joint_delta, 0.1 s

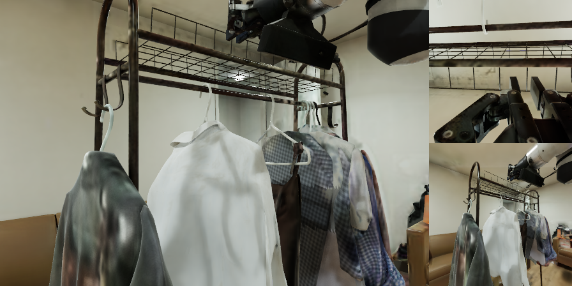R joints 51 -16 -25 -109 -100 131 100, 649 124 1036, 93 -36 0, 36 93 6, 20. Camera 335 580 803, 63 -77 4, -77 -64 -2

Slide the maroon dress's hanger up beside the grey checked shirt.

R525393392467443544439499
